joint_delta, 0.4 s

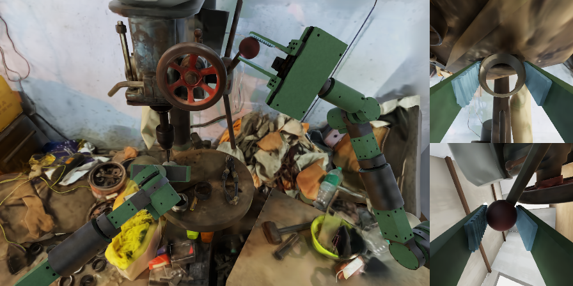R joints 155 -105 -104 -69 93 51 55, 530 121 787, 13 91 39, -21 41 -89, 37. L joints -126 -63 140 -110 -13 80 131, 653 306 352, 70 -8 -71, 11 99 -1, 54. Camera 110 236 918, 77 -11 -63, -10 -99 4

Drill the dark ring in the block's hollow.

R515499503505476486568528 L500500500500500500500460
